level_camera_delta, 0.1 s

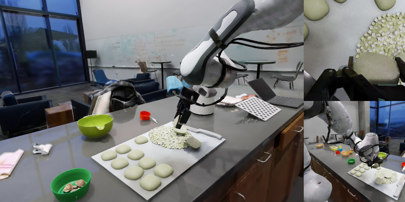R 97 291 723, -33 92 21, 5 -20 98, 68. Camera 429, -1 26 97, 100 4 0

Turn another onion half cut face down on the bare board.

R499501501500499498480
